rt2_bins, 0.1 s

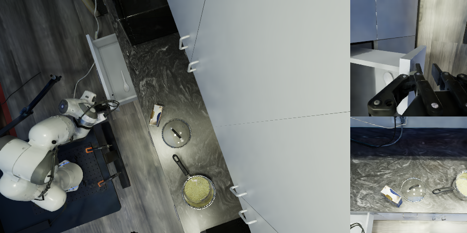R 329 300 -57, 34 -6 -94, -94 -2 -34, 25. Camera 662 19 1404, 2 6 -100, 93 -36 0

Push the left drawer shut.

0 141 128 126 126 112 129 182
